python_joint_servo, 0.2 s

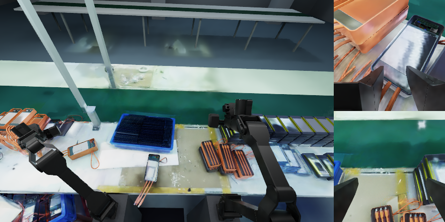R joints 0 71 74 -45 -1 1, 354 -267 277, 75 2 -66, 0 -100 -2, 86. L joints 57 138 104 -9 16 14, 376 771 45, 61 45 -65, 60 -80 0, 29. Camera -102 30 815, 68 -2 -73, 1 -100 3
right.servo_j([0.005, 1.232, 1.300, -0.785, -0.011, 0.015])
right.gripper.move(0.086)
left.servo_j([1.002, 2.402, 1.818, -0.156, 0.275, 0.237])
left.gripper.move(0.029)

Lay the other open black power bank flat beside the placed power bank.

left.servo_j([1.008, 2.411, 1.834, -0.188, 0.317, 0.281])
